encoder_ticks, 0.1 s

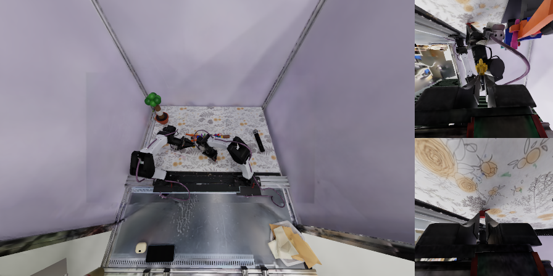R joints 54 118 82 -64 -2 0, 172 -59 23, -12 -11 -99, 81 -58 -3, 16. L joints -10 82 52 -50 58 -99, 223 104 177, -5 -85 -52, 99 -10 6, 9. Camera -175 -4 972, 50 0 -87, 1 -100 0
2663,3386,2981,1316,2024,2044,16,1931,2976,2640,1480,2705,920,9

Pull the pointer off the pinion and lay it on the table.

2665,3395,2973,1305,2039,2038,0,1931,2975,2642,1478,2702,922,0
